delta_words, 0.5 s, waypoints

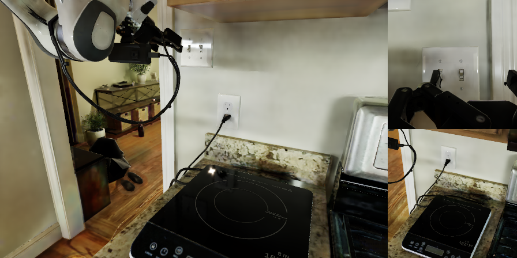R -78 -8 736, 47 38 80, -86 -2 51, 84. Camera 386, 0 32 95, 100 -1 0

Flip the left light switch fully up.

R right 8 up 3 away 1 tipright 1
